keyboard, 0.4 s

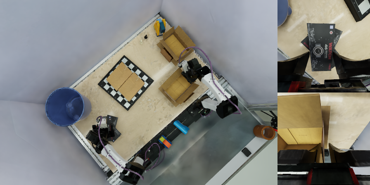R 378 1247 234, -12 99 12, 72 0 69, 31. L -236 1274 -136, -3 87 49, 99 -2 10, 86. Camera 1353, 0 99 11, 100 0 0

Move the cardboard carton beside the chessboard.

R> x19
